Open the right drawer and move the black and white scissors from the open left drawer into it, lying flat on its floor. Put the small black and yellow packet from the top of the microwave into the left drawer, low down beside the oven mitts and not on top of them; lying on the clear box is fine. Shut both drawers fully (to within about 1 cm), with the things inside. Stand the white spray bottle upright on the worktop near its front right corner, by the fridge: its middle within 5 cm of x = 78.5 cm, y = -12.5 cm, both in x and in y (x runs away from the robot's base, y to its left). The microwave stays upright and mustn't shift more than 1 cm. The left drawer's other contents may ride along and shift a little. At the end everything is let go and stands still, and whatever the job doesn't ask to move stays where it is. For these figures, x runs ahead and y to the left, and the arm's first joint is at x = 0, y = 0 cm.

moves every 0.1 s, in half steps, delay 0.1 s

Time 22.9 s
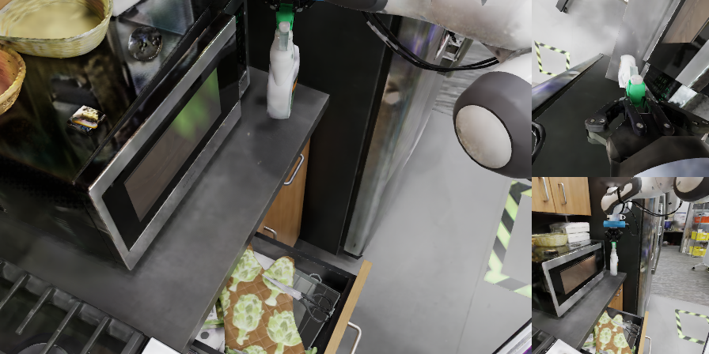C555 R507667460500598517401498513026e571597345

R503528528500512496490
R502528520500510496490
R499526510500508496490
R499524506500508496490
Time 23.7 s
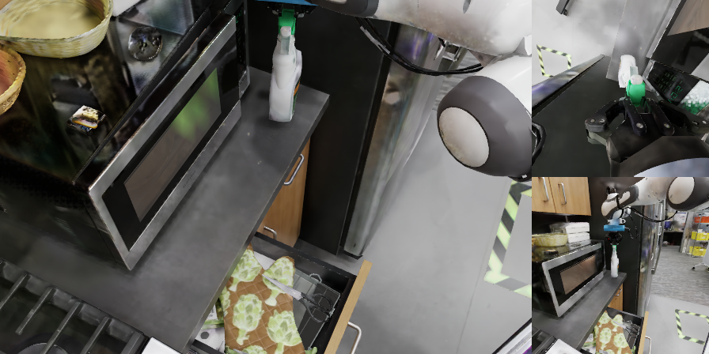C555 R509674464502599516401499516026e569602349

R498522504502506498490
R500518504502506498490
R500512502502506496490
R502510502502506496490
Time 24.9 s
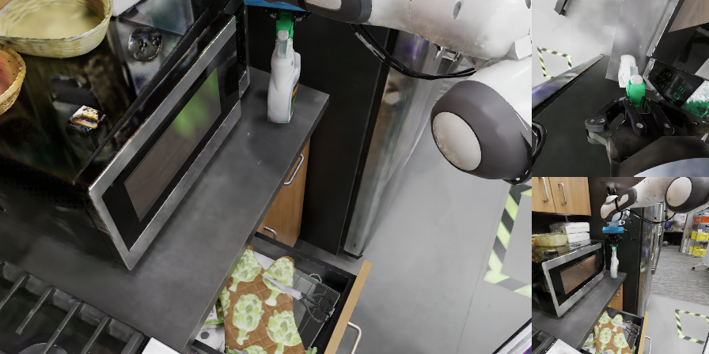C555 R508676464503599517402500519026e568603349

R504506502
R504506502
R504506500
R504506500
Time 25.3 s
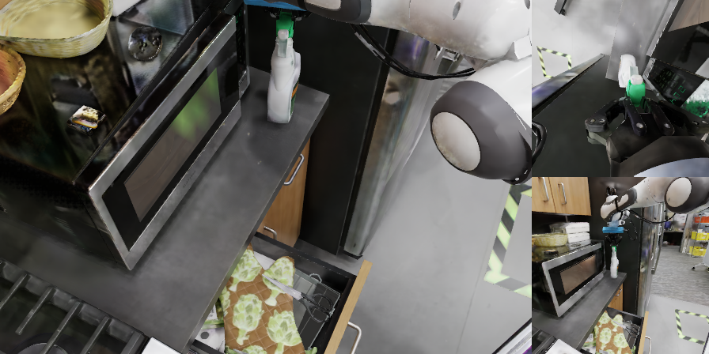C555 R508676464503598517402500519026e568603349

R504506500498498498516
R504506500498498498516
R504506500498498500516
R504506498498500500510
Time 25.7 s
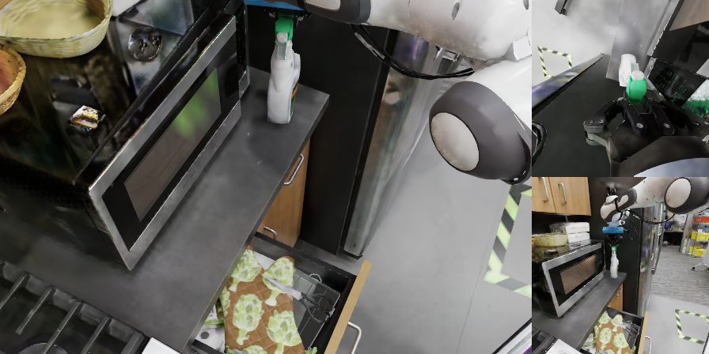C555 R508676465504598517402500519036e568604350

R500502496
R497500494
R495498495
R495498495
R495498495
R495498495
R495498495
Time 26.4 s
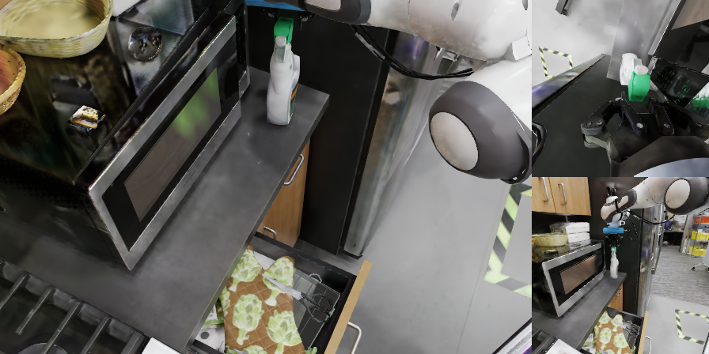C555 R509677465504598517402501519042e568604350

R498498496
R499464490
R500428484
R518416466500504516500
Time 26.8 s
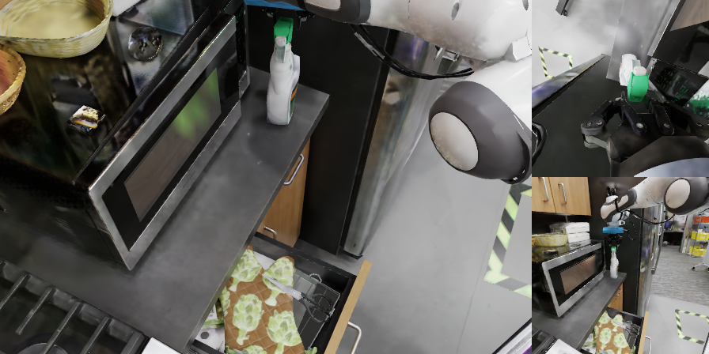C555 R508675464504599516402501519042e568603349

R534416450498510530500
R557448435495514545500
R572478427496516551500
R583502420496516553500
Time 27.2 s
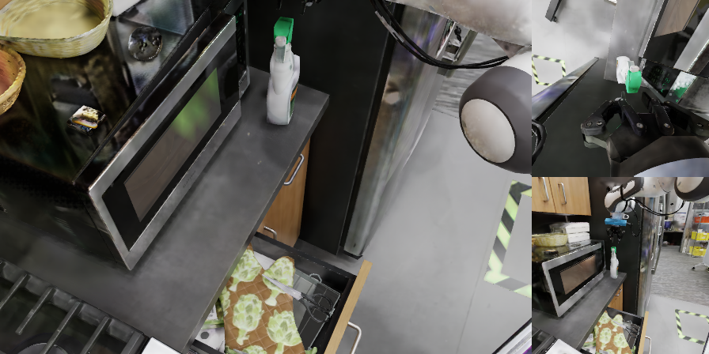C555 R511664461490598516404487524042e574594344

R584516412496516551500
R580528406498516551500
R578536406502518550500
R570554413506516548500
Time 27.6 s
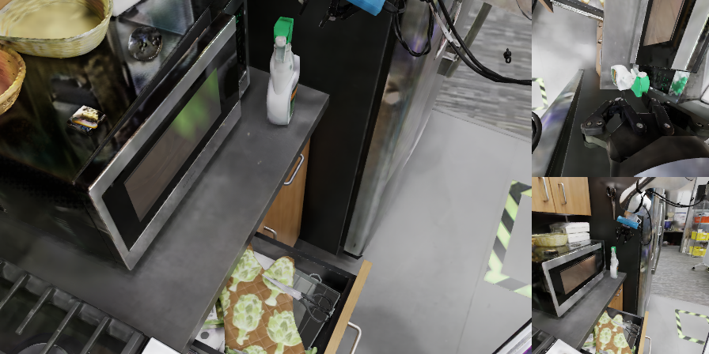C555 R520665454465592514413462532042e586581335

R565570420507516541500
R558570433508514533500
R548578446509510525500
R537584457512508519500
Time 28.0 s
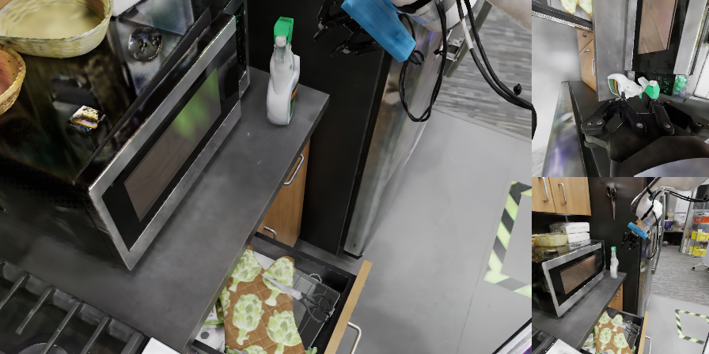C555 R526674444445581517427442536042e592576328

R532592466514508514500
R529574474511506509500
R528580481511506507500
R527586487511506509500
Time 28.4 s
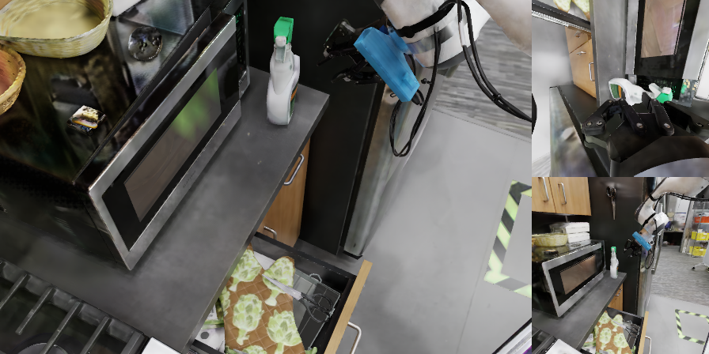C555 R527684439436574521434433535042e592576329

R527600487511506509500
R529588491509506505500
R531594490508506503500
R529596489509506505500
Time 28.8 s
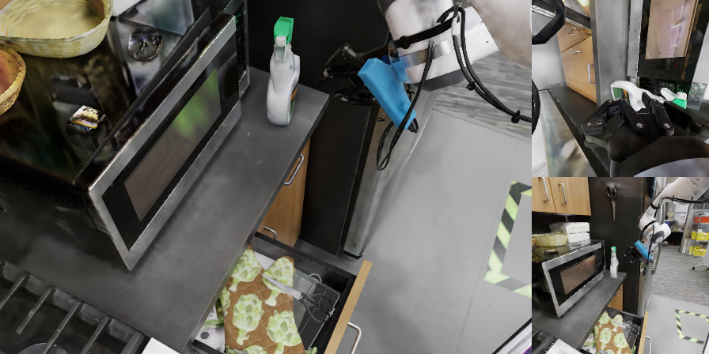C555 R527695437431568525439427532042e592579333

R526604485509506507500
R526588485507506505500
R526592483507504507500
R524594483507504509500
